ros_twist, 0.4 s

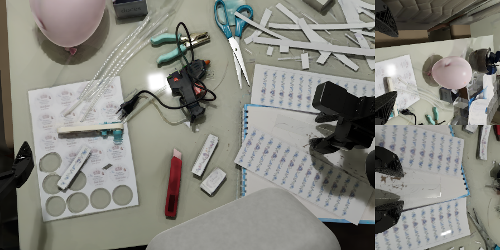R 323 -274 43, 16 30 -94, 88 -47 0, 43. L 375 343 202, 77 -21 -60, -27 -96 0, 92. Camera 140 35 1111, 22 -3 -98, -16 -99 0

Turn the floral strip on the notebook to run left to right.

right_twist: {linear: {x: -0.097, y: 0.045, z: 0.036}, angular: {x: -0.01, y: -0.02, z: -0.18}}
right_gripper: {position: 0.058}
left_twist: {linear: {x: 0.000, y: 0.000, z: 0.000}, angular: {x: 0.00, y: 0.00, z: 0.00}}
left_gripper: {position: 0.092}
